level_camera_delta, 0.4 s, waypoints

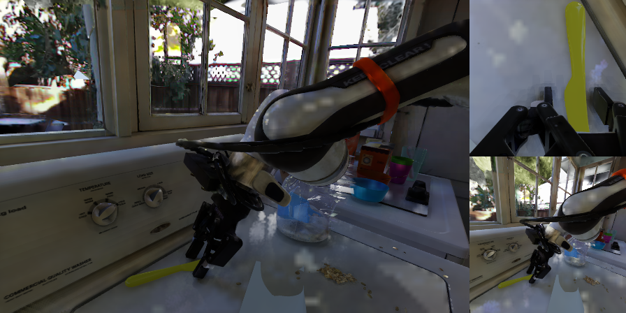R -49 299 351, -44 87 -21, -42 1 91, 49. Camera 313, 2 26 97, 100 -7 0

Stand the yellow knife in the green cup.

R495508499500497502451
